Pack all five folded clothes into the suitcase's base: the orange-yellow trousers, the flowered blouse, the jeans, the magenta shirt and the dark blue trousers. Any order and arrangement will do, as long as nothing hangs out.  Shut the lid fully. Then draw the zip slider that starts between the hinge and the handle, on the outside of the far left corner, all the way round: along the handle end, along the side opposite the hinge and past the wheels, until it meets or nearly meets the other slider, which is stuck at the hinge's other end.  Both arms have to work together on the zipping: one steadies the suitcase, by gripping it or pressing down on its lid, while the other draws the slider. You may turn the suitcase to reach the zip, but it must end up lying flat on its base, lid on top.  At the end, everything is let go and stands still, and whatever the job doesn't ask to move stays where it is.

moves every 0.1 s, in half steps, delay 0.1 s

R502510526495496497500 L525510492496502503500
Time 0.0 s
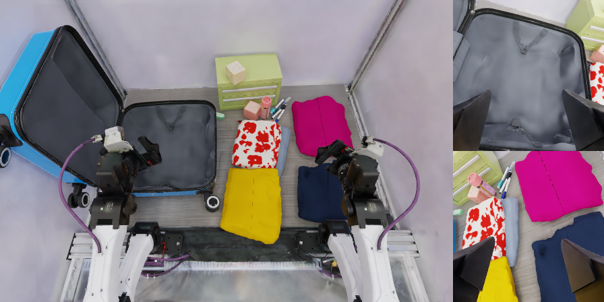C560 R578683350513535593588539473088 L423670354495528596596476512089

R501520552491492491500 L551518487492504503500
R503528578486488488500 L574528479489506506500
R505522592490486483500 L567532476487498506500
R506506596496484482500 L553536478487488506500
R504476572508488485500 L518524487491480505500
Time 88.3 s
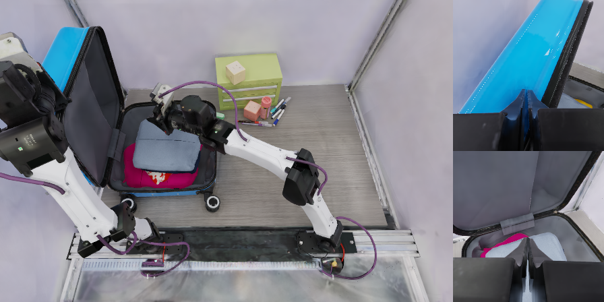C560 R428652372408500539539497592000 L390607359460524588591499542000

R488356546524524553500 L573540486488526498500
R495360537521524550500 L578548491492528499500
R500368530521522548500 L583546486496530503500
R505388523518518540500 L563542487496524503500
R510412517515512532500 L563544489492524503500
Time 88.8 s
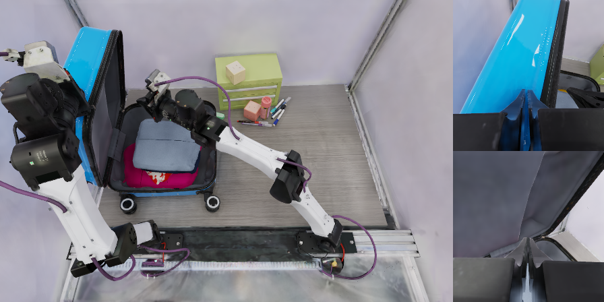C560 R424639378414483548549499587000 L408611359481520596598499520000

R512430512514508526500 L557542488490522503500
R513436508514508524500 L553538487490520503500
R513434508514506524500 L553536487493520505500
R513434508514506524500 L537532487495514505500
R511436505513506522500 L536530485499514504500
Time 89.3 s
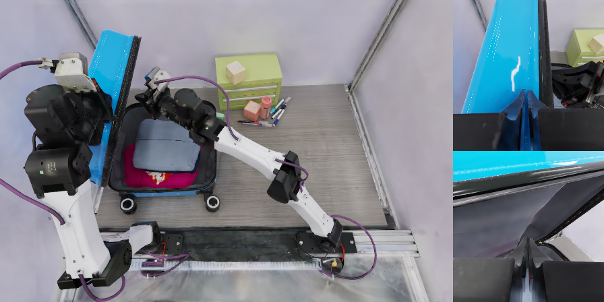C560 R425636379416480550551499586000 L423616359501522598600499500000

R510444503511504521500 L522522485499508506500
R508456503510502517500 L514518486501506506500
R506468501508500511500 L508514485501502506500
R504476499505500509500 L506512485501502506500
R506476499505500507500 L510514486499504504500
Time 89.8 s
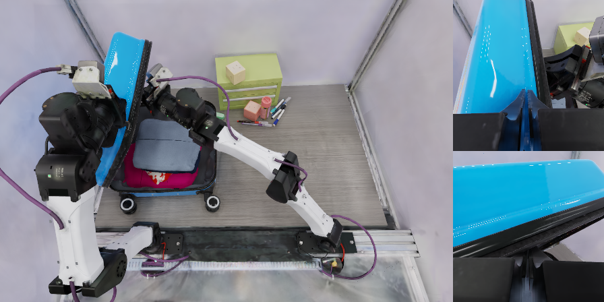C560 R425633380418474551552500585000 L427619358506520598600500494000

R506478499505500507500 L509514489499504504500
R506478497505500505500 L511512490499506504500
R506480497505500505500 L513512490499506504500
R506482497 L509512491499506504500
R506482497 L503510492
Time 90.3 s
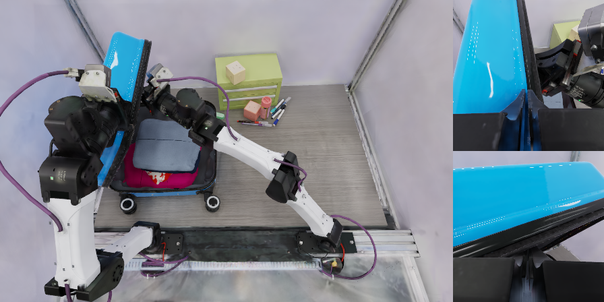C560 R425632380418472551553500585000 L430620358510520597599500490000

R506486497 L499506492
R504488497 L499506492
R504492497 L499506492
R504494497 L497506492
R504494497 L497506492
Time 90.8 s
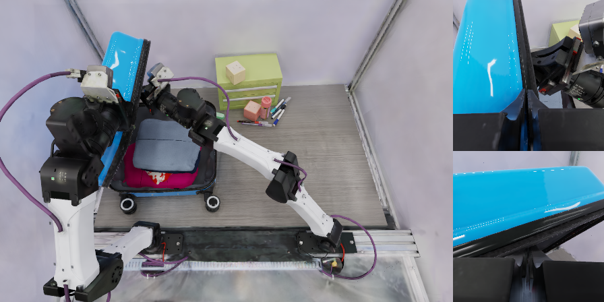C560 R425631380419471550553500585000 L431620358510520597599501489000

R504496497 L497506492
R504496497 L499506492
R504496497 L497506492
R504496497 L497506492
R504496499 L497506492
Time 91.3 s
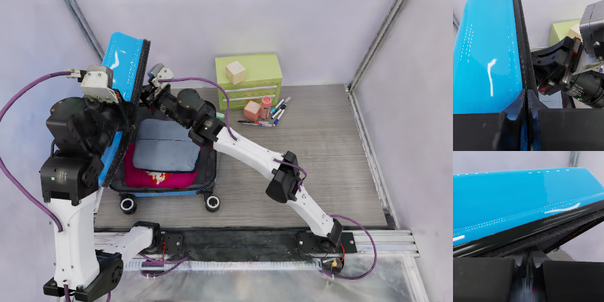C560 R425631380419470550553500585000 L431620358510520597599501489000

R504498499 L499506492
R504498499 L499506492
R504498499 L497506492
R504498499 L497506492
R504498499 L497504492
R526516500497502496500 L519488491500510502500
R549536501495504493500 L541470492502520502500
R545532502495504495500 L539468492504518501500
R548534509498506498500 L529454492508514501500
R547554516497506496500 L517430492518510497500
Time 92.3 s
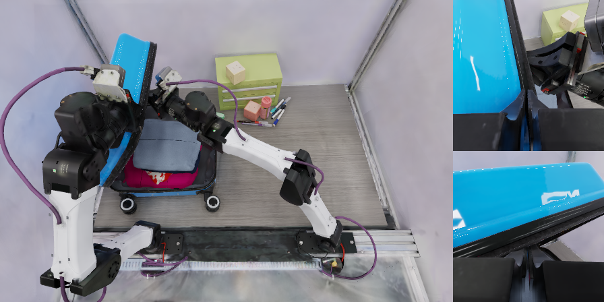C560 R433632378419474552554499584000 L436624358518529594598501481000

R553582515495506493500 L517414490522510497500
R540570513493506493500 L515410492528508496500
R538566513495506495500 L511410490531506494500
R538568511495506497500 L507414489533506493500
R548582507493506495500 L498408486537504493500
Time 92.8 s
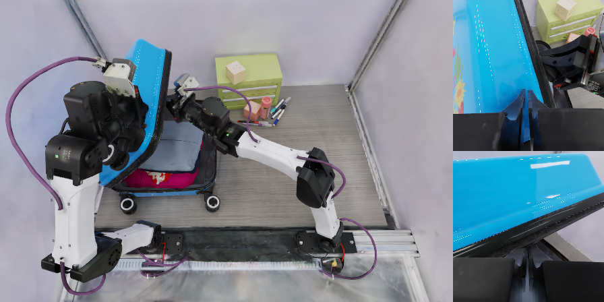C560 R444643379420479556557499582000 L440625359521537591597501477000

R538570509493504495500 L496408488537502493500
R536572511493506495500 L497408490537502493500
R534574511493506495500 L497412492537502493500
R542586508493506493500 L499422494533502493500
R529570508495504495500 L502438502527502494500
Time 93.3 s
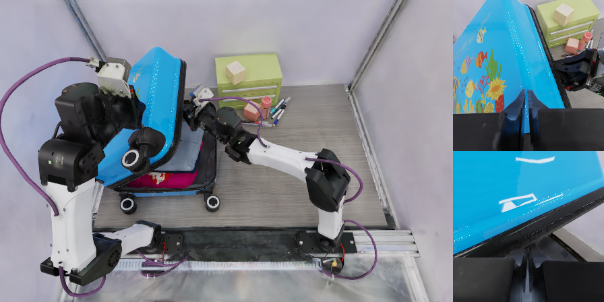C560 R456657379422487560561499579000 L438619356520529594598502478000

R527574506495504497500 L508454511522502495500
R525574507495504497500 L511470519514502496500
R533588503493504495500 L509484519508502497500
R523572503495502497500 L508494515
R519574503495502497500 L505500509
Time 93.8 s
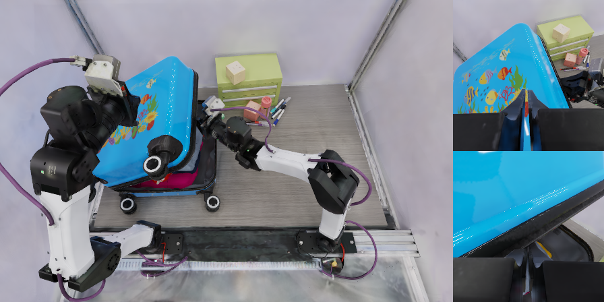C560 R463670380423493564564499577000 L438613357521520596598502478000

R517574504496502499500 L505502503
R520584501496502499500 L504506501
R514570502 L502508500
R510570501496502499500 L495520493493496497500
R504566501498502502500 L486528484491492493500
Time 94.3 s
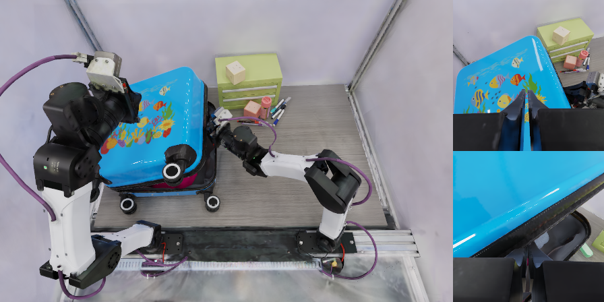C560 R470684380425500566566499575000 L438613358521521596598502478000

R506578499498500500500 L481540478486490490500
R504592501496500501500 L469552468481482482500
R500602502496500499500 L460568459477474477500
R492584503 L464566461475476477500
R488568502498498502500 L464574459472476476500
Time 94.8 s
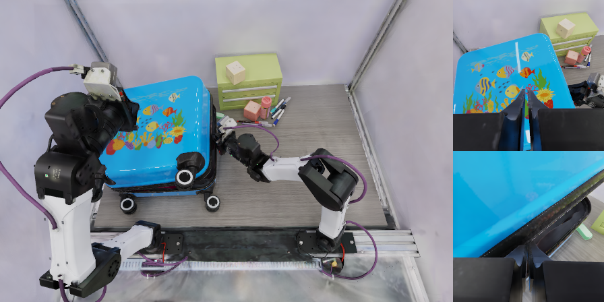C560 R475699380427506569569499573000 L434622354515527595599493486000

R486550502501496504500 L460578459470472474500
R482528501503496508500 L467578464473476478500
R482514499505494509500 L470580458470478474500
R481506497506494511500 L471580454470478472500
R481504495506494511500 L474572459472480476500
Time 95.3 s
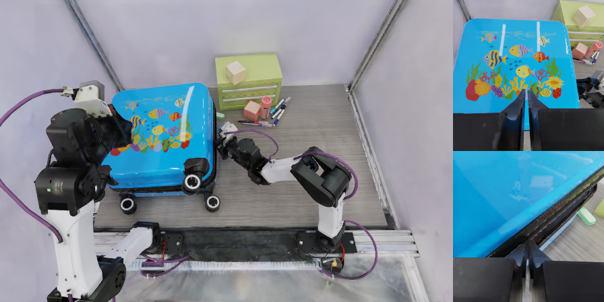C560 R476705380428510569569499572000 L425632348502537593598481506000

R490502485505494509500 L480580456470482474500
R500502474505494509500 L481582454471482470500
R500502472503492508500 L482576458474484473500
R511502460503492506500 L484580456471484470500
R515502451501490506500 L489580453471486470500
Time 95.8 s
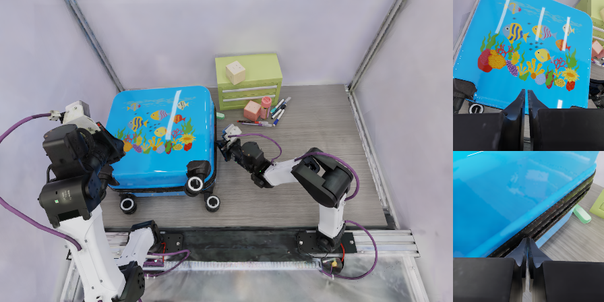C560 R480703377428504569569498572000 L416645341491550586591470527000

R518512455498492502500 L494570456474488471500
R524526444496494499500 L494576454472488472500
R529534435493496497500 L495578452474490471500
R528540438491496495500 L496572456476492473500
R515544445491490495500 L496576454474490471500
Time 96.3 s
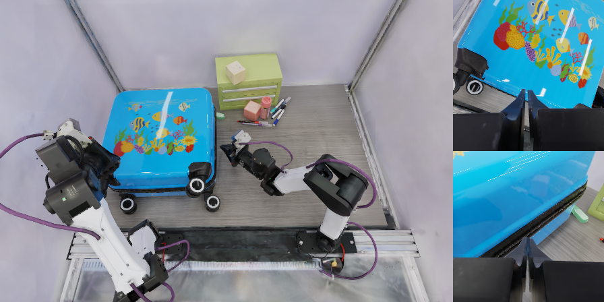C560 R486701367426502567567498574000 L409657334484562577581463546000

R502548459493484495500 L500576456476492471500
R497560466491484491500 L503570461478494473500
R496576454488474490500 L498576460475490469500
R496582444490466487500 L501578464475490469500
R499578450490468487500 L502568469478492471500
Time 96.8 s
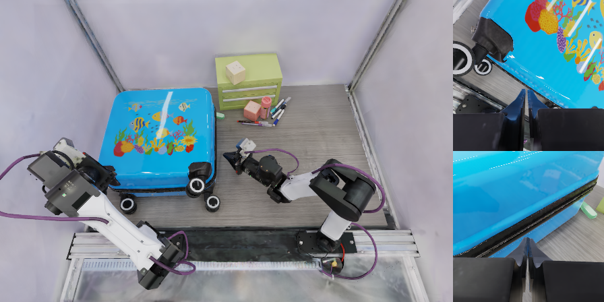C560 R487703360420501559559498580000 L404668328484573567570461560000

R500588443490464485500 L505578475477488467500
R502592441490460485500 L505582481475484467500
R501590447490466485500 L510572482478484471500
R502600441490462483500 L505574491476478473500
R503598433490458483500 L502578500476472475500
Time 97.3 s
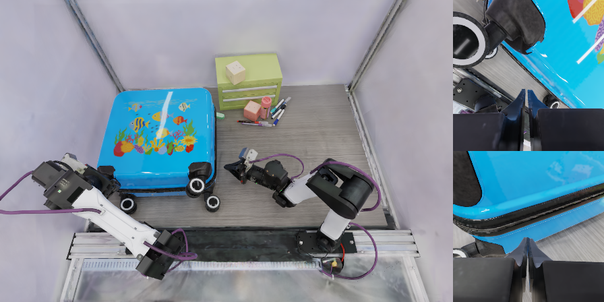C560 R487709350408503540540497592000 L403683325491583554558460571000

R504590445490464483500 L506568501479476479500
R507596436490462483500 L504560499481474480500
R506596430490456483500 L498548500484474484500
R499604423489450481500 L502538498486480486500
R494602426487450480500 L505526495488486488500
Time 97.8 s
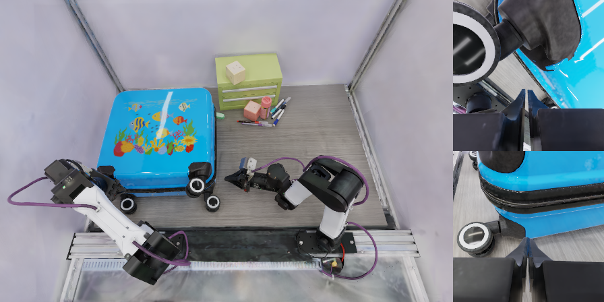C560 R488717341402507520520496598000 L403693326493588546547462579000

R492582441490460483500 L507512493493490491500
R482568456490466485500 L509508491495494493500
R476560471490470487500 L511508490493496493500
R472560476488472486500 L513508490493496493500
R476568471485476482500 L513508490493496493500
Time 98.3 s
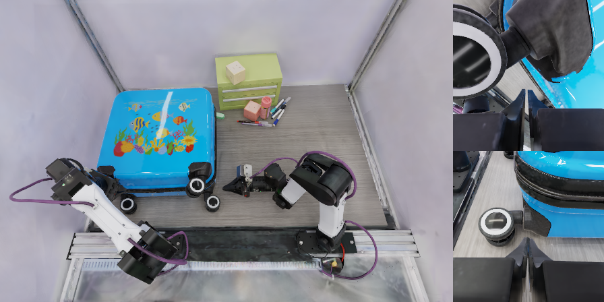C560 R484720336400508501500493600000 L402693327493589545544462581000

R486572470483480480500 L513508490495498493500
R486574470483482480500 L511506490495498495500
R486574472481482480500 L507504493
R482572474483484480500 L505502495
R482570474483484480500
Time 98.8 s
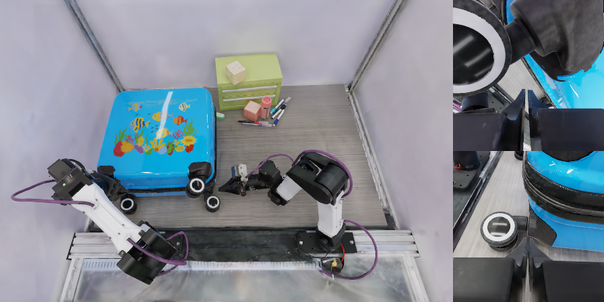C560 R481721335401509493492492599000 L403695326495590542542463583000

R488570473483486480500
R495570477481490480500
R501572478481492480500
R501570480481494480500
R501568480483494482500
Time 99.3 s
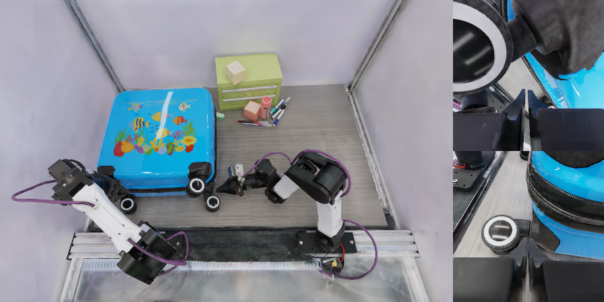C560 R479721334401510489489493599000 L404695326495590542542463583000

R499566482483494482500
R502560484486496484500
R502544488488496488500
R503524492493498493500
R500508498
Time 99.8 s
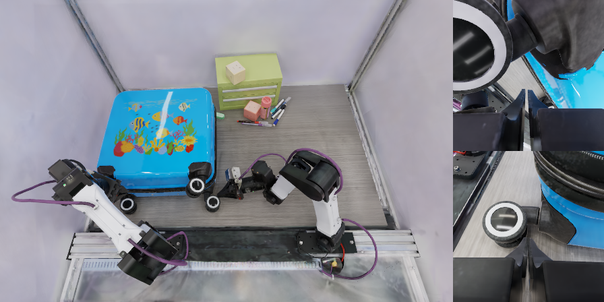C560 R479730332403517486486501599000 L404695326495590542542463583000

hold
hold
hold
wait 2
R471502494 L498500514
R442506490 L496500529
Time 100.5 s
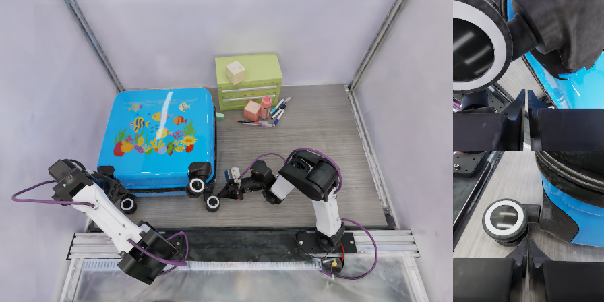C560 R479730331403517485485502599000 L404695326495591542542463583000

R440506490 L494500531
R459502482 L495494533
R486500472 L493488533
R476494447494494503500 L483482539510502503500
R462492420493488505500 L474478544519508503500
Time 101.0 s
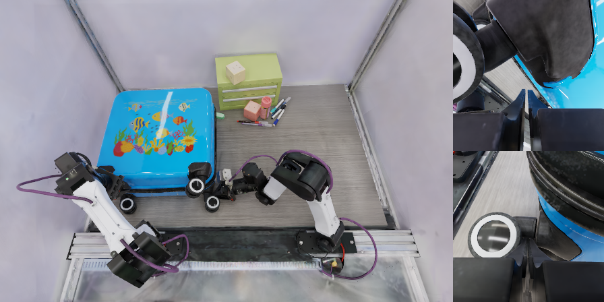C560 R471732332402519489489500599000 L405696330498591541544464582000

R449490396491480507500 L463472550527514504500
R453486398491476507500 L468470545527516504500
R444484393489476508500 L466468559533526505500
R438484390487476508500 L464464576539534507500
R434482388487478510500 L464460588543536506500
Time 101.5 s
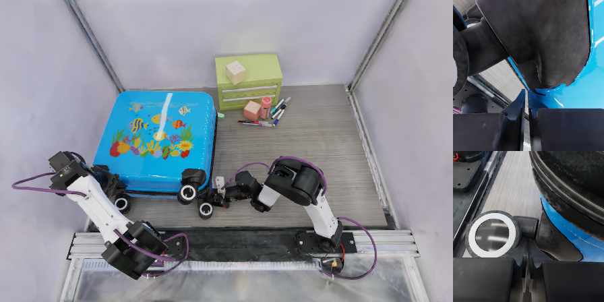C560 R464733325402518489489500599000 L400697331499591541547464580000

R419480396491486511500 L461456607549544507500
R410476406494494513500 L461452625556552508500
R421474416494494513500 L471452623555550504500
R417472429494500515500 L479448638559554504500
R415472439494504515500 L489446649561556503500
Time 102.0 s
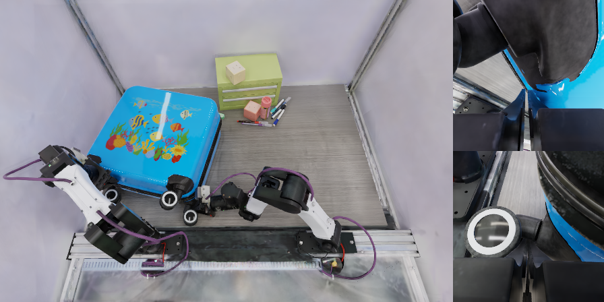C560 R449734319401516498498499600000 L390698339502590543564465569000

R431470443492498515500 L499444637561548502500
R445470443492494513500 L510442628560542498500
R446470445492494513500 L523442632558542494500
R436470448492494513500 L526442644553546492500
R440470448492492513500 L528442638553542490500
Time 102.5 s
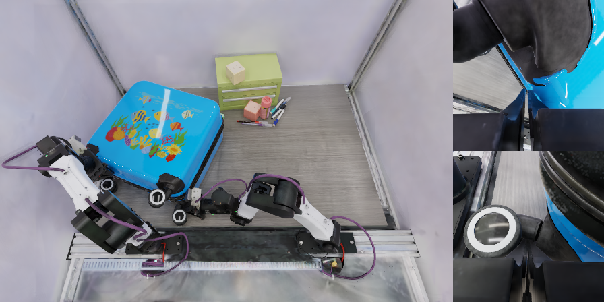C560 R440734321401514509509498600000 L385699350503588548575466557000

R442470448492492513500 L533444637553542488500
R459470439491488511500 L542442613551536487500
R466472446493488509500 L531446591541528490500
R475474453493488509500 L523450576536520495500
R480474458493488509500 L517452564532516498500
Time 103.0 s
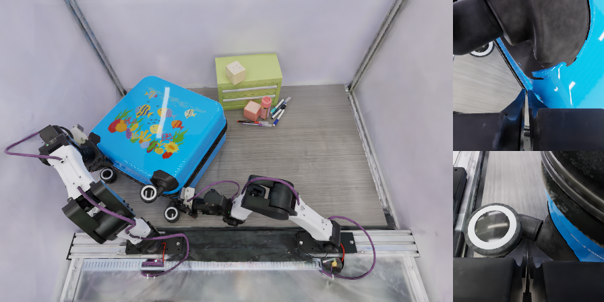C560 R437734323402513514514498599000 L383699355504587549579467552000

R480474456493488509500 L517452562532516498500
R481474462493490507500 L512454559528514500500
R481476466495492507500 L506456556527512502500
R482476470495492507500 L501456552525510505500
R482476476495494507500 L497458549523508507500
R483476480495496507500 L492460546521506507500
R486476484495498505500 L488462542520506509500
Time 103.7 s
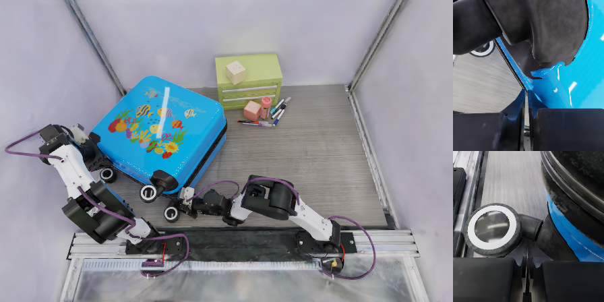C560 R437734323402513514514498599000 L383699355503587549580468552000

R485476482495498505500 L490462542520506509500
R485476482495496507500 L492462542519506507500
R485476482495496507500 L492464542519506507500
R485476482495496507500 L492464542519506505500
R485476482495496507500 L494466541519506505500
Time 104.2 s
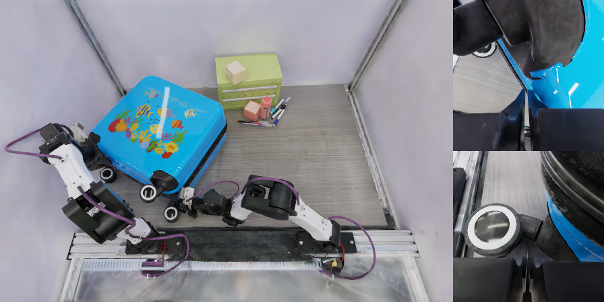C560 R437734323402513514514498599000 L383698356502587549580469552000

R485476482495496507500 L494466541519506505500
R486478484497496507500 L497472537519506503500
R488478484497496507500 L501478534516506500500
R490478483499496506500 L504482530516506500500
R492478483499496506500 L506484529514506498500
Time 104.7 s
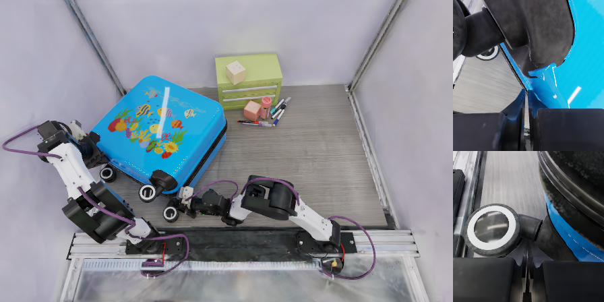C560 R436734323402514515516500599000 L381696357499586550581471551000

R492480483501494506500 L506486527514506498500
R494480485501494506500 L506486525514506498500
R494480485501494506500 L508486525514506498500
R494480485501494506500 L507486523514506498500
R494480485501494506500 L507486523514506498500
R494482487501494506500 L508486525514506498500
R494482487501494506500 L507486523514506498500
R494482487501494506500 L507486523514506498500
R494482487501494506500 L507486523514506498500
R494482487501494506500 L507486523514506498500
R494482487501494506500 L508486525514506498500
R494482487501494506500 L507486523514506498500
R494482487501494506500 L507486523514506498500
R481480476499490508500 L523482549519512489500
R465478467499486510500 L539478577525518480500
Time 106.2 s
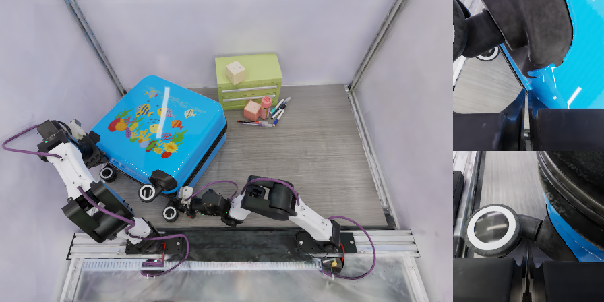C560 R436734323402514516516500599000 L381696357499586551581471551000

R458478459498486512500 L547476590529522476500
R445480455498486514500 L560476609532524469500
R436490450498484514500 L575476617531526461500
R451504450499484508500 L580478592527524460500
R445514453499488506500 L577482588521520463500
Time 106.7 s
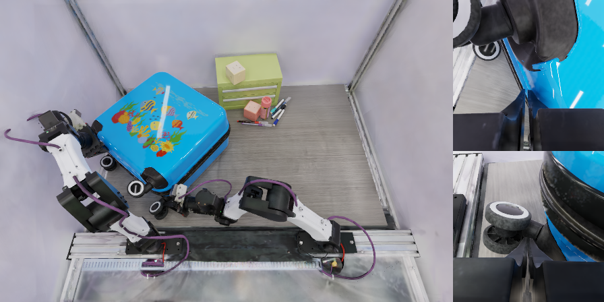C560 R427728324402506518518501598000 L378695371501583556584468545000

R440520458498494502500 L572486583513516466500
R423528472498500500500 L566490584506514469500
R419538487497506496500 L562496582502512469500
R429560524496520488500 L560502570498510470500
R450598602497542476500 L549506564494506473500
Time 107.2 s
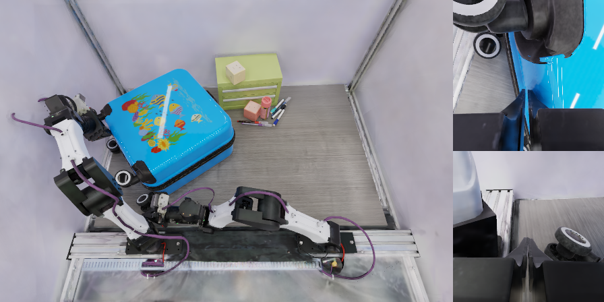C560 R408717311401491510510504599000 L379693389507579562585463538000

R473606609498540472500 L546508540492504475500
R497602591498532472500 L549508517493504477500
R514600571500528470500 L552510499491504479500
R522600572500528472500 L551510491491504481500
R522600572500528472500 L551510491491506481500
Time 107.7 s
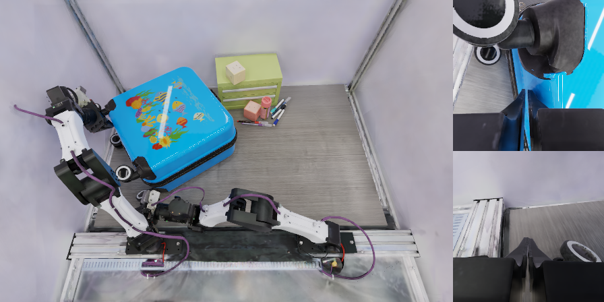C560 R404718315401491514513505599000 L378693394508578562584461538000

R539604587501534467500 L522512481488500490500
R557608601501542464500 L492514471486494498500
R557608601501542464500 L492514473486494498500
R555604601501540464500 L494514473486494498500
R558584609503542467500 L473516465484490502500
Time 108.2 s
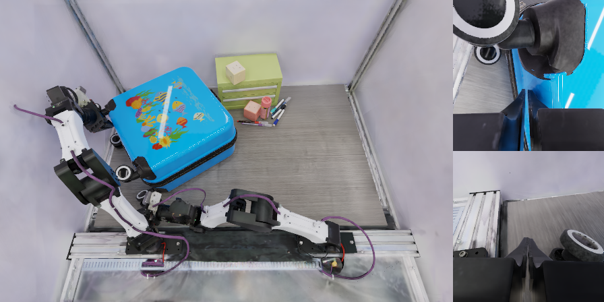C560 R406723315401497516516506599000 L378693394508578562583461539000

R573570599506544469500 L463490453485488506500
R591568588506546469500 L453466438483486508500
R585558585506544473500 L453468436483486510500
R582534579509540480500 L467464424479486509500
R580520582510538484500 L479472410475486506500
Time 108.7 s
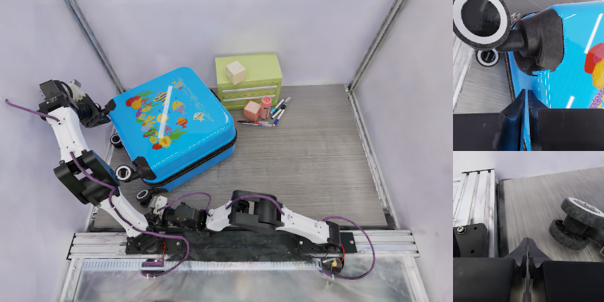C560 R413728312402505520520505598000 L377685394507576564584460538000

R589518586510538484500 L488462403475486506500
R573518591510538486500 L483470411477486507500
R566514598510538488500 L488472413479486509500
R565520600510536486500 L490478415479486509500
R569528601508536483500 L491480419481486509500
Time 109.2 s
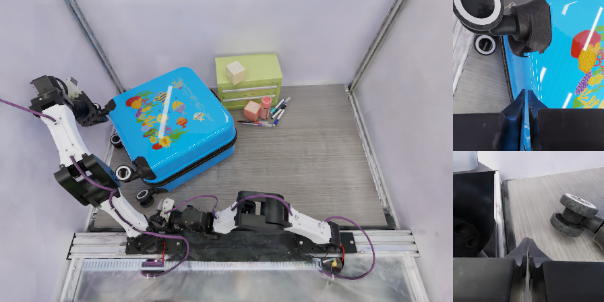C560 R419724310402504521521505598000 L380678390509578562583460539000

R567526602508536483500 L491480422481486511500
R561526602510536484500 L488482427481486511500
R559528605510536484500 L486486429481486511500
R559534605508536483500 L484490432481486511500
R559538605508536483500 L485494434481486511500
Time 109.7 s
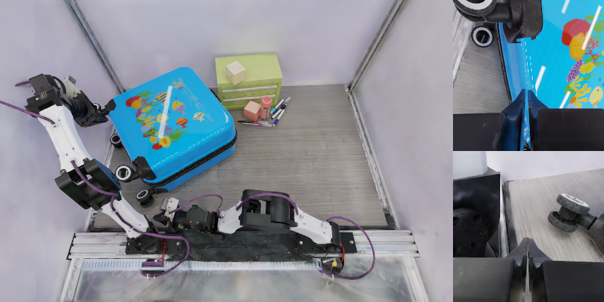C560 R423721310402504521521505598000 L383674386509578562583460539000

R558536607508536483500 L485494434481486511500
R556536607508536483500 L481494436481486511500
R552538608508536483500 L477496439481486511500
R550540608508536483500 L475500441481484511500
R548542608508536483500 L474506443481484511500
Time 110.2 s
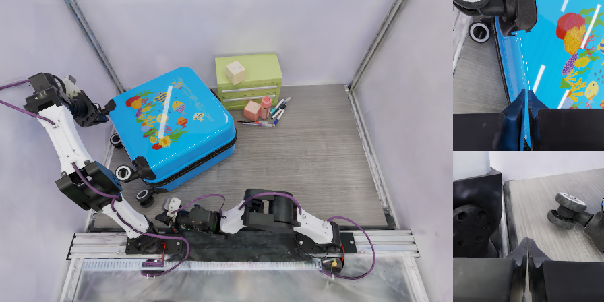C560 R425720310402503521521505598000 L385671385509578562583460539000

R548544608508536483500 L474508443481486511500
R548544608508536483500 L472508443482486513500
R546544609508536483500 L472508443482486513500
R542540599508534483500 L474508447484486512500
R532528584506530487500 L474514457483488510500
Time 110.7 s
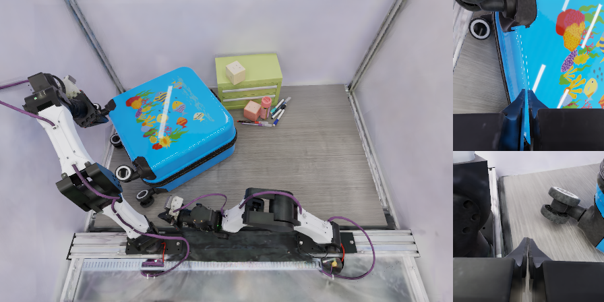C560 R428723316404506527527503596000 L385670382507579561583461541000

R519520552505522491500 L473520469485490508500
R511512523503512493500 L480526485487494506500
R504508499501504496500 L487524494490498503500
R501508494 L492516501
R499504492 L495510505
